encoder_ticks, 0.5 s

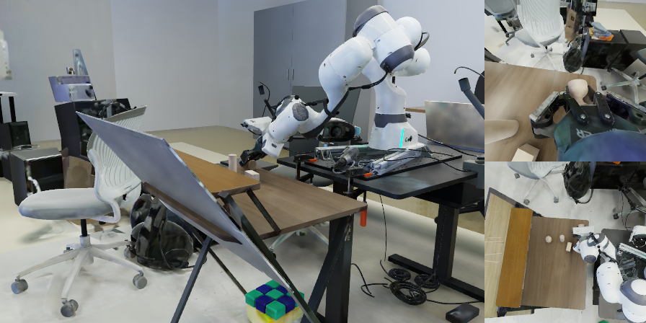R joints 46 71 -58 -132 -31 185 -56, 497 -264 28, 17 -75 -64, -97 -23 1, 48. Camera 1327 1075 391, -50 -83 -22, -86 52 0
2570,2853,1391,551,1693,4151,1410,48

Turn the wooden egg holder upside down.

2375,2590,1472,537,1597,4119,1255,8
